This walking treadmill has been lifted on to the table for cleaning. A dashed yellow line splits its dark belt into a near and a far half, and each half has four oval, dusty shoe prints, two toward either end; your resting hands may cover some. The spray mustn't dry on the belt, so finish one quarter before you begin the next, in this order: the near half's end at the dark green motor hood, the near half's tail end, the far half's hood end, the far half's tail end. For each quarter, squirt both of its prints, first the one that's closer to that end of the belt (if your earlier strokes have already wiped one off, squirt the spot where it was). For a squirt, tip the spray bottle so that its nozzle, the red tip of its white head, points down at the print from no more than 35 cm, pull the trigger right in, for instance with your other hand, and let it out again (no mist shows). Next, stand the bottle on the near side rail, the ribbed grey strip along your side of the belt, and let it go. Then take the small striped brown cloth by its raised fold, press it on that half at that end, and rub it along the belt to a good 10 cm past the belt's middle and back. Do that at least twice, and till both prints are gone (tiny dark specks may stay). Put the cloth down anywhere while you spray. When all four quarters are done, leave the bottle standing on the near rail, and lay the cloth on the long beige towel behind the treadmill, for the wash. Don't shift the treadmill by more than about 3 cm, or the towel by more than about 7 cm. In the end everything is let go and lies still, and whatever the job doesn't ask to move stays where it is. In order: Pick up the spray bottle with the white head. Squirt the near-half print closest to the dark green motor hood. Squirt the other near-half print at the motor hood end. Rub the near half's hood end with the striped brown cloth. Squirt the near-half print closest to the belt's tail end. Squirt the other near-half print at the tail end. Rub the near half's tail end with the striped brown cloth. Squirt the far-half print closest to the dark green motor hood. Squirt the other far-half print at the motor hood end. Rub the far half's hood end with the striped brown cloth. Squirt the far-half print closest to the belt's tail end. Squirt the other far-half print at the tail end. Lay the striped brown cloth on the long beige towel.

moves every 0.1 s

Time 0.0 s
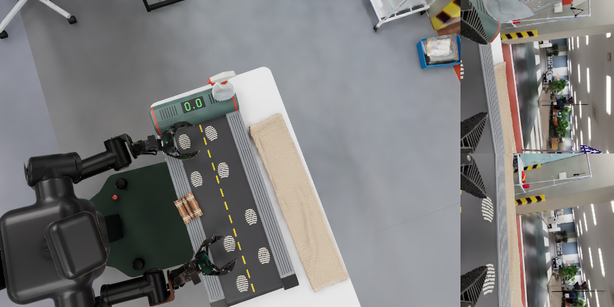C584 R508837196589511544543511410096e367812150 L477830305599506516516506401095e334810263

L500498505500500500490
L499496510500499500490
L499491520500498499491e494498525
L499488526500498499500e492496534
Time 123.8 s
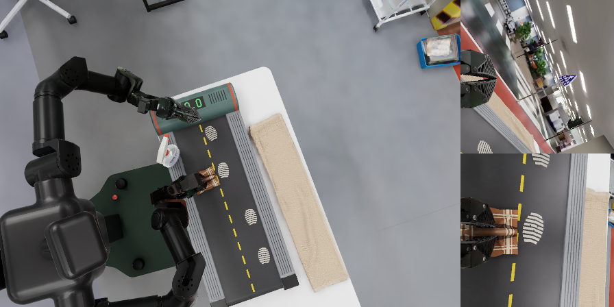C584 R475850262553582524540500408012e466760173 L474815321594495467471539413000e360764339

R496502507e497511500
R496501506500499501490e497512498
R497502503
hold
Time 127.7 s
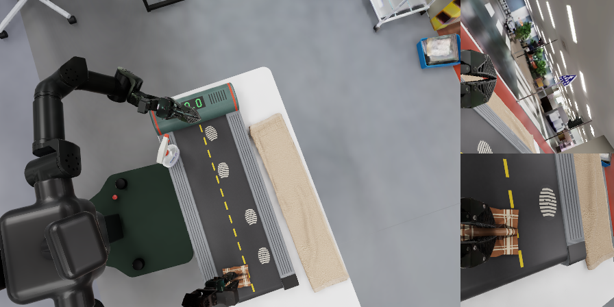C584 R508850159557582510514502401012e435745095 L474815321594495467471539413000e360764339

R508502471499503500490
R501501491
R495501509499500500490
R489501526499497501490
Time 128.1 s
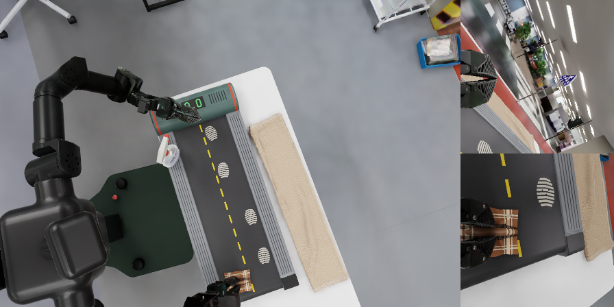C584 R509850157558581507512500401012e434745094 L474815321594495467471539413000e360764339

R486502534500497501490
R485501537500497501490
R484502536500497501490
R485501537500496500490
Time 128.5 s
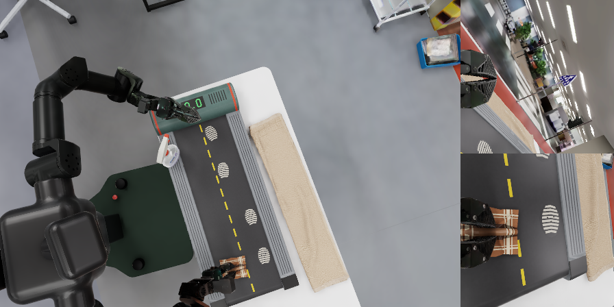C584 R504850171557582509516500401012e442746100 L474815321594495467471539413000e360764339

R484501536500496501490e523499521
R484501536501496501490e523500522
R485501535500497500490
R485502534500497500490
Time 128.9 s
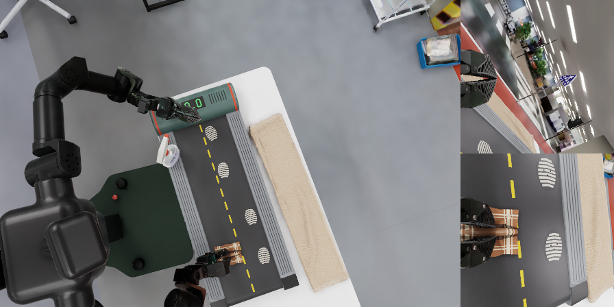C584 R499850185557581512520500402012e451746109 L474815321594495467471539413000e360764339

R485501537500496501490
R485501535500497501490
R485500536500497500490
R485501535500497501490
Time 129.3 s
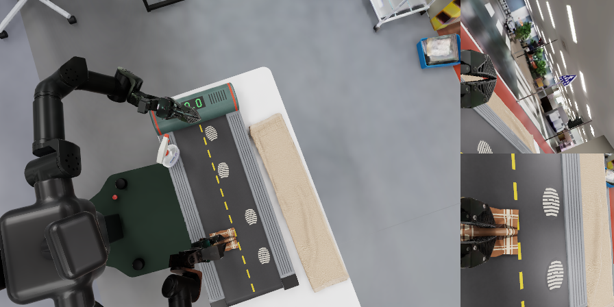C584 R494850200556582514524500403012e458749119 L474815321594495467471539413000e360764339

R485501536500496501490
R487501535500497500490
R487501535500497500490
R487501535
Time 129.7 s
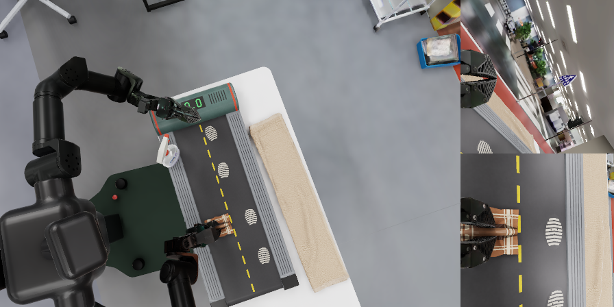C584 R490850212555582516528500404012e463752130 L474815321594495467471539413000e360764339

R487500535501497500490
R487501535501497501490
R489501534500497501490
R489500535
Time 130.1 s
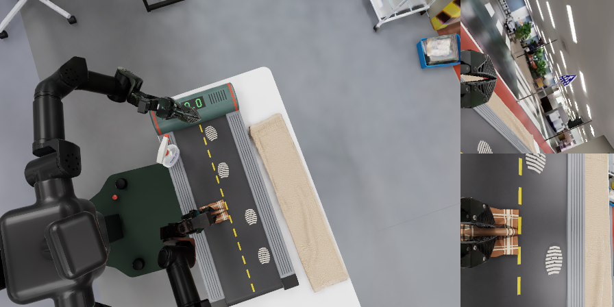C584 R485851227554582519532501405012e466755142 L474815321594495467471539413000e360764339

R488500535500497500490
R488500536500497500490
R489500535500497500490
R489500535
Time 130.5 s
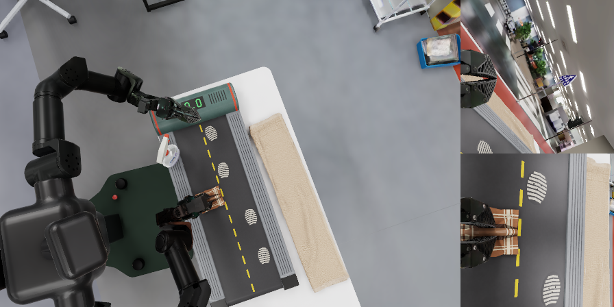C584 R480851243553582521536500407012e468758156 L474815321594495467471539413000e360764339

R490500534500498500490
R490500533500497500490
R494500521
R495500516
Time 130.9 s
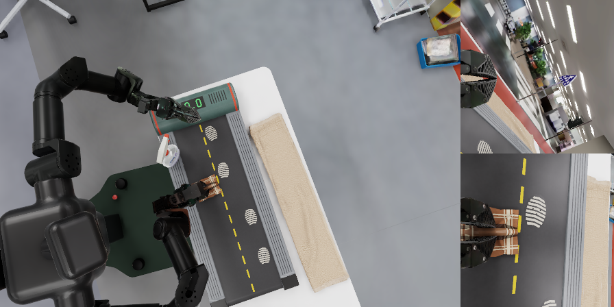C584 R477851254553582523539500408012e467760166 L474815321594495467471539413000e360764339

R495501516500499500490
R494500517
R496500513
R496500511500499500490
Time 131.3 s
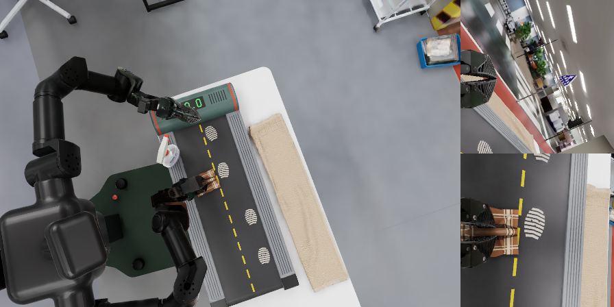C584 R475851260553582523540501408012e466761171 L474815321594495467471539413000e360764339

R497500508e497509503
R497500507e497510501
R497501507
R498500508500499500490
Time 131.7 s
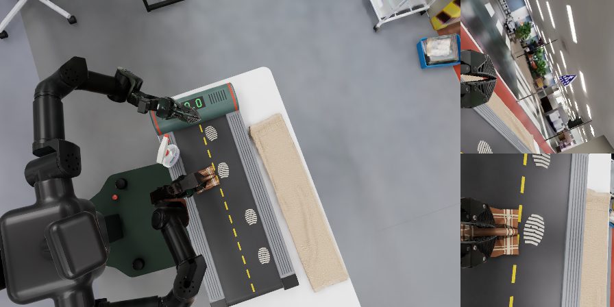C584 R475851263552582524541501409012e465763172 L474815321594495467471539413000e360764339

R497500507
R498500504
R499500502
hold
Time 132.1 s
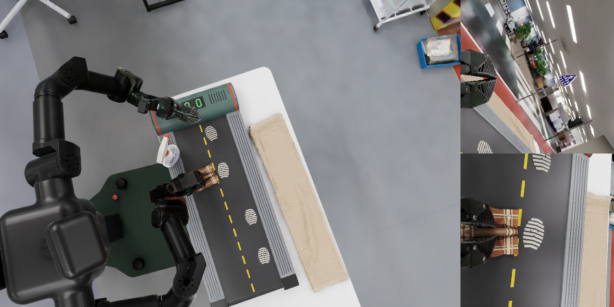C584 R474851264552582524541501409012e465763172 L474815321594495467471539413000e360764339

hold
R504500486500501500490
R508501471500502500490
R512502462499503500490
R511501463499503500490
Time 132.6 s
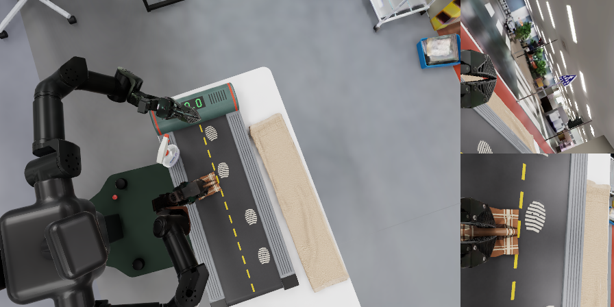C584 R477851254553582523539501408012e466762164 L474815321594495467471539413000e360764339

R511501462499503500490
R511501462499503500490
R511501462499503500490
R510501462499503500490
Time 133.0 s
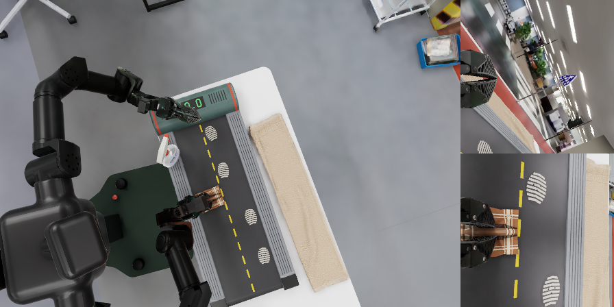C584 R481850240553582521536501407012e467760151 L474815321594495467471539413000e360764339

R510501462499504500490
R511501462499504500490
R511501462500503500490
R511501462499503500490
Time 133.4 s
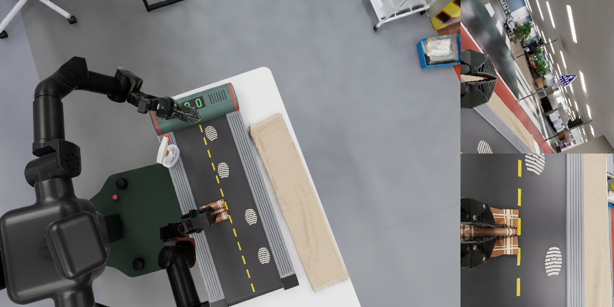C584 R486850225554582519532501405012e465757138 L474815321594495467471539413000e360764339

R511502462499503500490
R512501463499503500490
R512501461499504500490
R512501462499503500490
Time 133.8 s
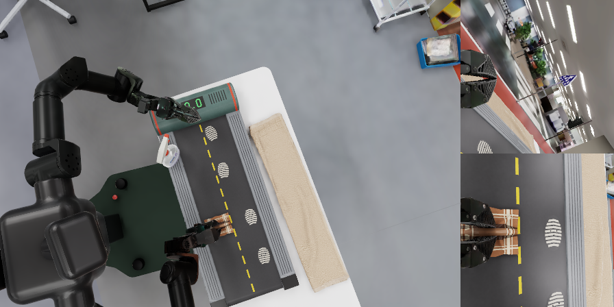C584 R490850211555582517528502404012e461754126 L474815321594495467471539413000e360764339

R511502462499503500490
R512501462499504500490
R512501462499503500490
R512501462498503500490
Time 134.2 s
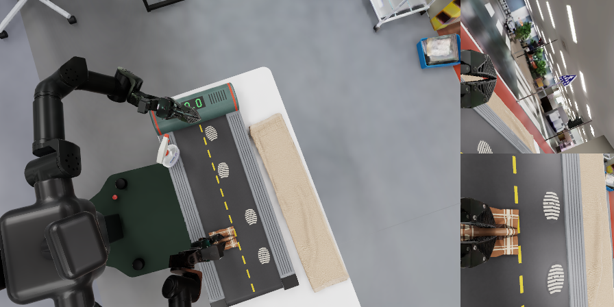C584 R495850197556582515524501403012e455751115 L474815321594495467471539413000e360764339

R512501461498504500490
R512501462499504500490
R513501462499504500490
R513501462499503500490
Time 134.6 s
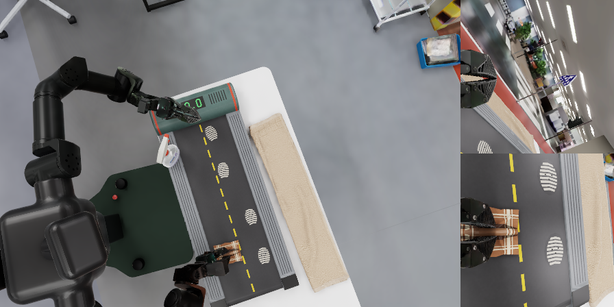C584 R499850183556582513521501402012e448748106 L474815321594495467471539413000e360764339

R513501461499503500490
R513501460499504500490
R513501461499504500490
R513501461499504500490
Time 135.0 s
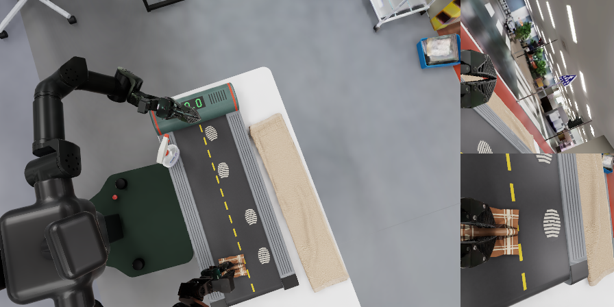C584 R504850171557582511518501402012e441746099 L474815321594495467471539413000e360764339

R513501461499504500490
R513501461499504500490
R511501466499503500490
R509501471
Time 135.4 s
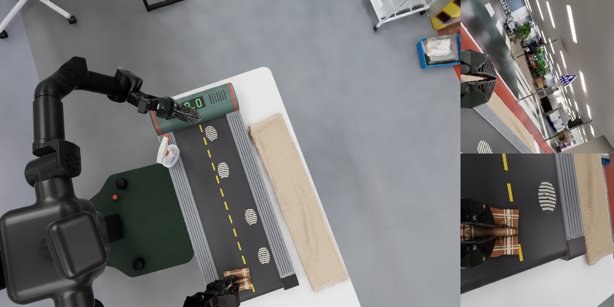C584 R509850156557582509514501401012e433745093 L474815321594495467471539413000e360764339

R505495483
R502488492
R498483508
R497479521
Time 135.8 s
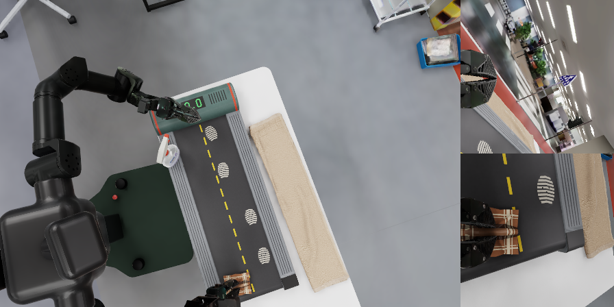C584 R508847155556583507512500401012e431745092 L474815321594495467471539413000e360764339

R493486531
R492493536500498499490
R490498534
R490498534501498499490
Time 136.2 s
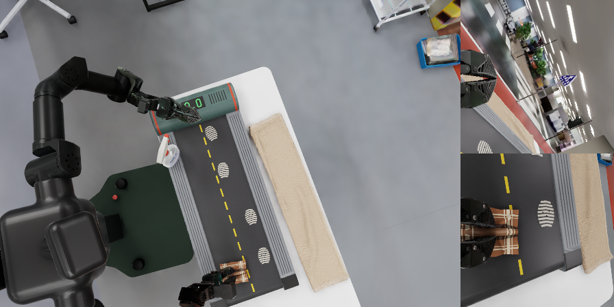C584 R504845168556582508514500401012e438744097 L474815321594495467471539413000e360764339

R490499535501498499490e525496519
R489499534e526496521
R490498533499498500490
R489499535500497500490
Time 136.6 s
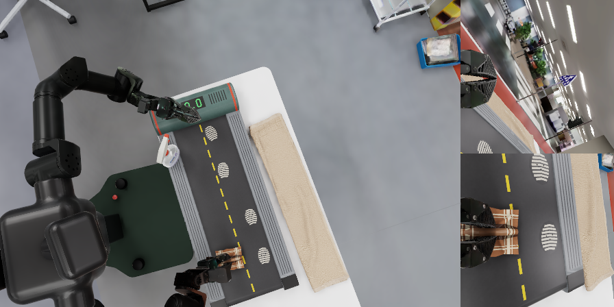C584 R501845179556582509516500401012e447743104 L474815321594495467471539413000e360764339

R490499535
R489499533
R489499535500498499490
R489499535
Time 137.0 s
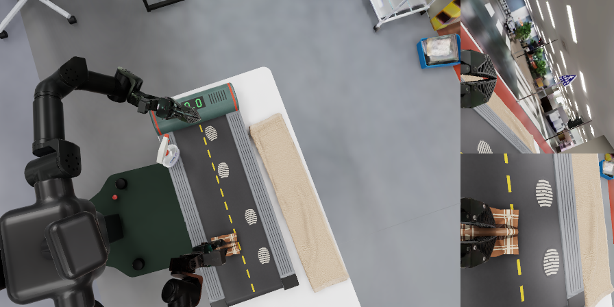C584 R496845195556582510519500402012e456746115 L474815321594495467471539413000e360764339

R490499535501498500490
R490499535
R492498533500499499490
R491499534500498499490
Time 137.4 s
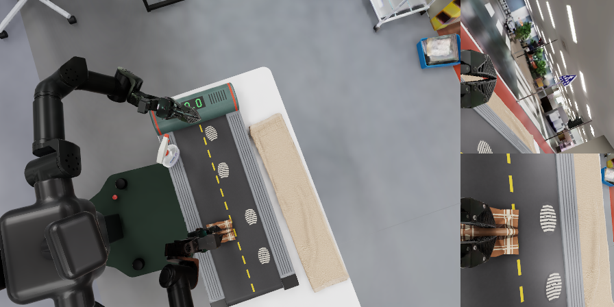C584 R491845209556582512521500402012e462749127 L474815321594495467471539413000e360764339

R492499532
R493499527
R495498520501499500490
R497500516
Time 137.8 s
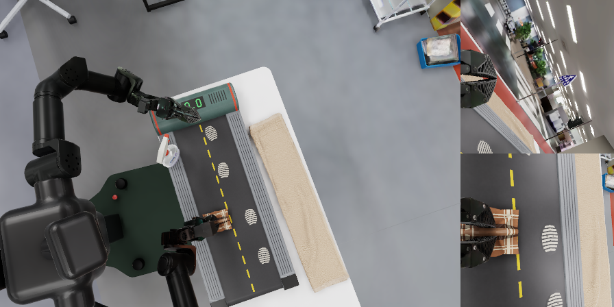C584 R488846219555582513523500403012e465752136 L474815321594495467471539413000e360764339

R499503513
R498503511e504500516
R499502508e504498514
R500501507
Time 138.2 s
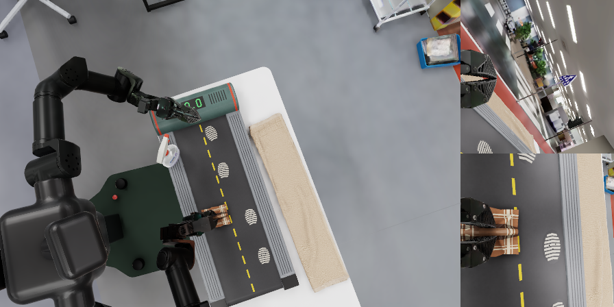C584 R487847223555582514523501403012e467753141 L474815321594495467471539413000e360764339

R501501505
R501503503
R502504501
R502505501
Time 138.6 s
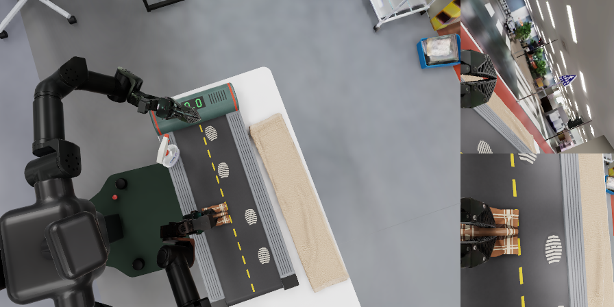C584 R486849224555582514523501403012e467754143 L474815321594495467471539413000e360764339

R502502500500500499534
R502500500500499499534
R502498501500500499529
R502498500500500500512
